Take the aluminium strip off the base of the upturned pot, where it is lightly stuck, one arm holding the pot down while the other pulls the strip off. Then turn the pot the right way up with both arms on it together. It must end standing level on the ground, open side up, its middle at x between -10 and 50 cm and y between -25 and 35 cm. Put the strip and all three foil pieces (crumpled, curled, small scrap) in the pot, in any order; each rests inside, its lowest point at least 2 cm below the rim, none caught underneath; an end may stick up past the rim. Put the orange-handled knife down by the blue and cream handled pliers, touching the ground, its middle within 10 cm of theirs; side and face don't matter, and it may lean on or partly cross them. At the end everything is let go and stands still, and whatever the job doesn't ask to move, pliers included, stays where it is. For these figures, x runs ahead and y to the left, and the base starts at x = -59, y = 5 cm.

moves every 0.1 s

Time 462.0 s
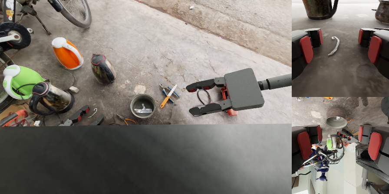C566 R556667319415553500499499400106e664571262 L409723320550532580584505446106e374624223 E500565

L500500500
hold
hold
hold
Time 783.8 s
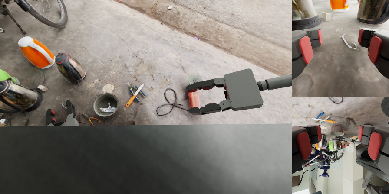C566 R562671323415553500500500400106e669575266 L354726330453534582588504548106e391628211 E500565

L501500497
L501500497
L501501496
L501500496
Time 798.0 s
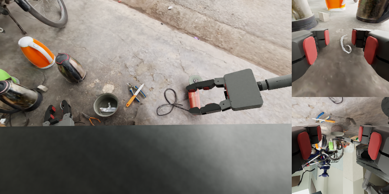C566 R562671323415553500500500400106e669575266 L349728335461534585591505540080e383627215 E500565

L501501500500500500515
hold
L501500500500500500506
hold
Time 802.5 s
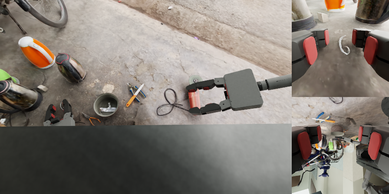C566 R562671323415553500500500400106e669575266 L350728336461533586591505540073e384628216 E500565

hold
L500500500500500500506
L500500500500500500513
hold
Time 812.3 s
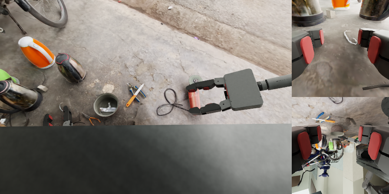C566 R562671323415553500500500400106e669575266 L351728321457534584589504545106e386626207 E500565

L497500498
L497500498
L497500498
L497500498
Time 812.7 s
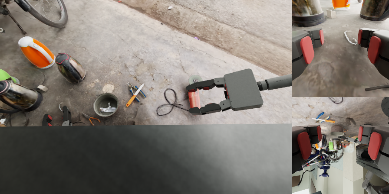C566 R562671323415553500500500400106e669575266 L350728321457534584589503545106e386626207 E500565

L498500499
L498500499
L497500498
L497500498
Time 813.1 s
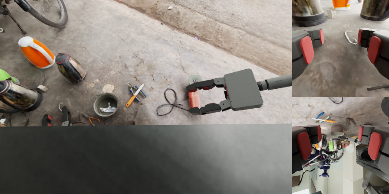C566 R562671323415553500500500400106e669575266 L349728320457534584589503544106e385626207 E500565

L497500498
L498500498
hold
hold
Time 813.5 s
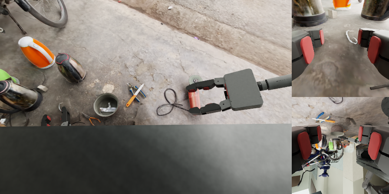C566 R562671323415553500500500400106e669575266 L348728320457534584589504544106e385625207 E500565

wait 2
L498500499
L496500498
L496499498
L497499498
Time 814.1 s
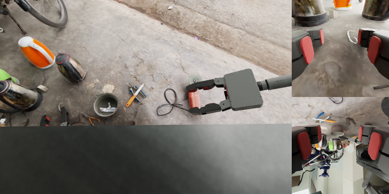C566 R562671323415553500500500400106e669575266 L347728319457534584589504545106e384625207 E500565

L498500499
hold
L505498502
L510496505
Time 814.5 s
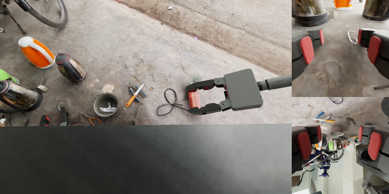C566 R562671323415553500500500400106e669575266 L347727319457534584589503545106e384625206 E500565

L507498504
L502499506500499501500
L500499510
L500500509500498500500
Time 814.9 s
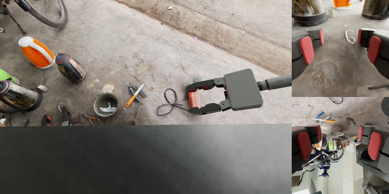C566 R562671323415553500500500400106e669575266 L349728320455534583589505546106e386626207 E500565

L500498510
L500498509
L500499508500499500500
L501499507
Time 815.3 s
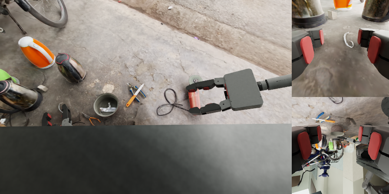C566 R562671323415553500500500400106e669575266 L348727324454534582588504547106e387626208 E500565

L501499505
L500500504
L499501505
L499500505
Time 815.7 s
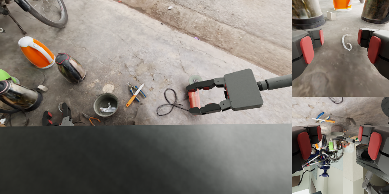C566 R562671323415553500500500400106e669575266 L348727326454534582588503548106e387627209 E500565

L499500505
L499500504
L499500504
L499500504
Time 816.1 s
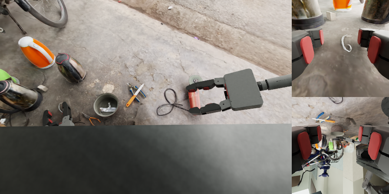C566 R562671323415553500500500400106e669575266 L348727328454534582588503548106e387627210 E500565

L500500504
L500500504
L499500504
L499500504
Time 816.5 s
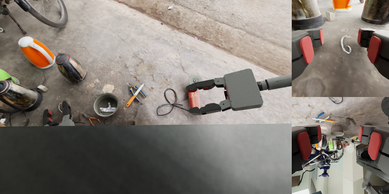C566 R562671323415553500500500400106e669575266 L348727329454534582588503548106e387627211 E500565

L500500504
L499500504
L499500504
L499500502
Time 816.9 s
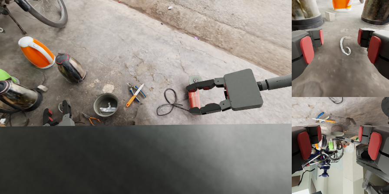C566 R562671323415553500500500400106e669575266 L348727331454534582588503548106e387627212 E500565

hold
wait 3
L499500503
L498500506
L498499506499499500500
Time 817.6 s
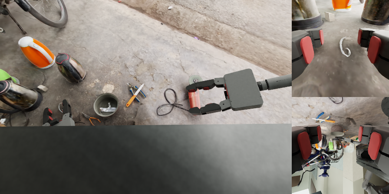C566 R562671323415553500500500400106e669575266 L347727332454534582588504548106e387628213 E500565

L498499505
L499500503
L499501503
L498500503
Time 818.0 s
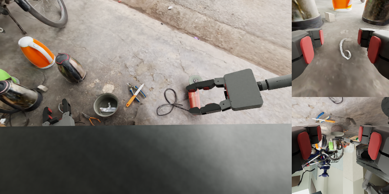C566 R562671323415553500500500400106e669575266 L346727334453535581587504548106e387628214 E500565

L498500503
L498501503
L500501501
L501502499
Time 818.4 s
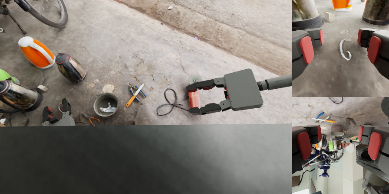C566 R562671323415553500500500400106e669575266 L346727335453535581588505548106e387628215 E500565

L501502497
L501502497
L501501498
L501501498
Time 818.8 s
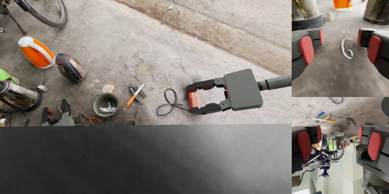C566 R562671323415553500500500400106e669575266 L345728333453535581587505549106e387628215 E500565

L502501498
L502501498
L501501498
L501501497
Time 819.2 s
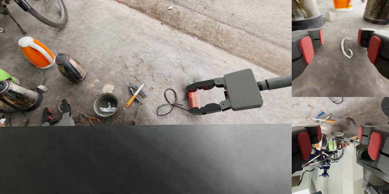C566 R562671323415553500500500400106e669575266 L346728333453534581587505549106e387628215 E500565

L501501498
hold
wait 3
L502500500
L503501499
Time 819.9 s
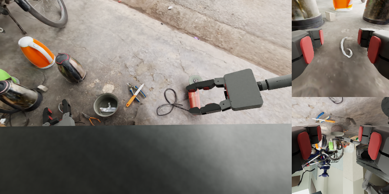C566 R562671323415553500500500400106e669575266 L346728333453534581587505549106e388628215 E500565

L504501499
L504501499
L502501500
hold
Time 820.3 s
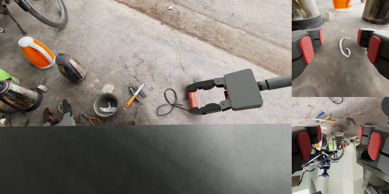C566 R562671323415553500500500400106e669575266 L347728333453534581587505549106e388628215 E500565

hold
hold
L501501500500500500489
L502501500500500500489
L502501499500500500509
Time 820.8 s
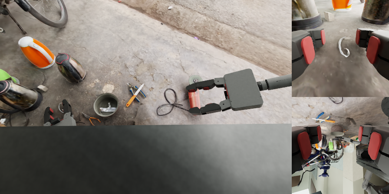C566 R562671323415553500500500400106e669575266 L348728333453534582587505548096e388629216 E500565

L504502499
L502500500500500500508
hold
hold
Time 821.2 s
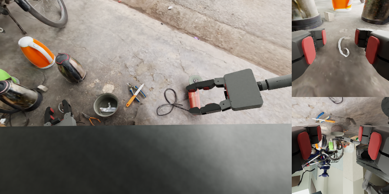C566 R562671323415553500500500400106e669575266 L348728333453533582587505549092e389629216 E500565

L500500500500500500505
hold
hold
L500500499
L500501498
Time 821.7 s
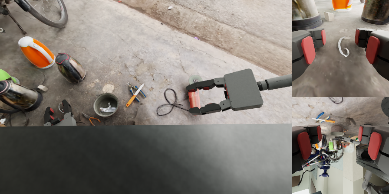C566 R562671323415553500500500400106e669575266 L348728333453533582587505549091e389629216 E500565

L499502498
L499501499500500500505
hold
hold
hold
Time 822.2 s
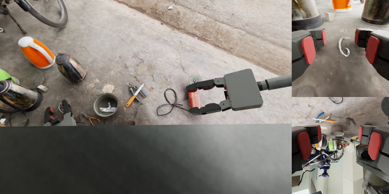C566 R562671323415553500500500400106e669575266 L348728333453533582587505549091e389629217 E500565

L500501499500500500489
L500501499500500500489
L500502499500500500522
hold
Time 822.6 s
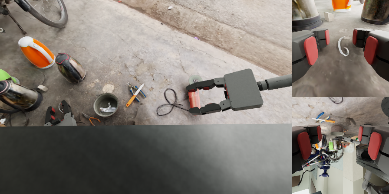C566 R562671323415553500500500400106e669575266 L348728333453533582587505548078e389629217 E500565

hold
hold
hold
hold
L500501498500500499491
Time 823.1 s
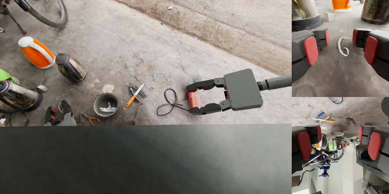C566 R562671323415553500500500400106e669575266 L348728333453533582587505548068e389629217 E500565

L499501497500500499491
L499501497499500500516
L500500500500500500500
L500500500500500500517 B500500500
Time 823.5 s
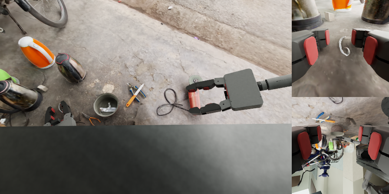C566 R562671323415553500500500400106e669575266 L348728332453533582587505548067e389629216 E500565

L500501498
L500501498500500500510
hold
L500499501500500500505
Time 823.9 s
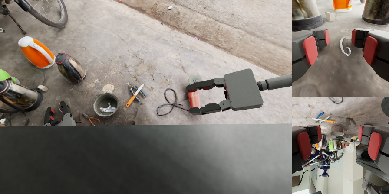C566 R562671323415553500500500400106e669575266 L347728332453533582587505549071e389629216 E500565

hold
hold
L500500500500500500506
hold
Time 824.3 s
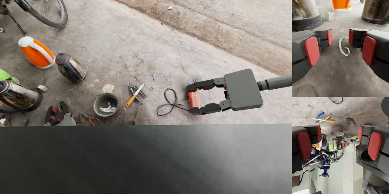C566 R562671323415553500500500400106e669575266 L348728333453533582587505549065e389629216 E500565

L500500500500500500517
hold
L500499500500500500508
hold
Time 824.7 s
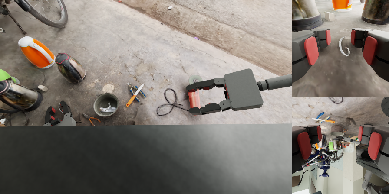C566 R562671323415553500500500400106e669575266 L348728333453533582587505549067e389629216 E500565

hold
L500500499500500500511
hold
L500500500500500500513
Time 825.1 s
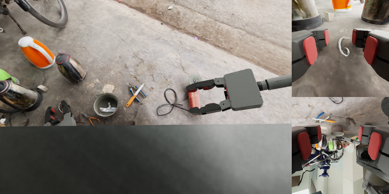C566 R562671323415553500500500400106e669575266 L348728333453533582587505548075e389629216 E500565

hold
hold
L500500500500500500514
hold
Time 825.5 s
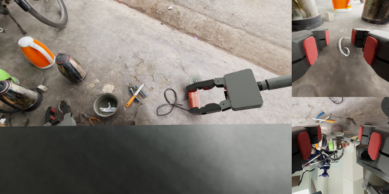C566 R562671323415553500500500400106e669575266 L348728333453533582587505548066e389629216 E500565

hold
L500500500500500500515
hold
L500500500500500500508
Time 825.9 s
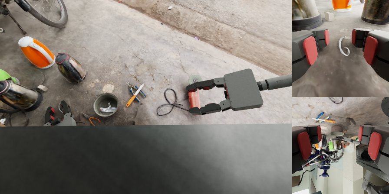C566 R562671323415553500500500400106e669575266 L348728333453533582587505548073e389629216 E500565

hold
hold
L500500500500500500515
hold
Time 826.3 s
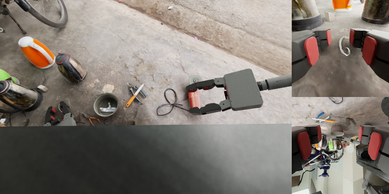C566 R562671323415553500500500400106e669575266 L348728333453533582587505549068e389629216 E500565

L500499500500500500509
hold
L500500500500500500505
L500500500500500500509
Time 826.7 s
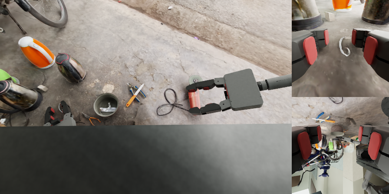C566 R562671323415553500500500400106e669575266 L348728333453533582587505549067e389629216 E500565

hold
L500500500500500500513
hold
hold
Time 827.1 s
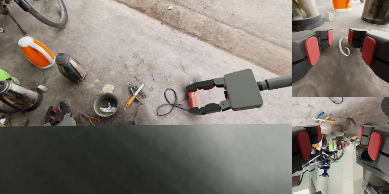C566 R562671323415553500500500400106e669575266 L348728333453533582587505549065e389629216 E500565

L500500500500500500514
hold
L500501499
L501501497500501500507
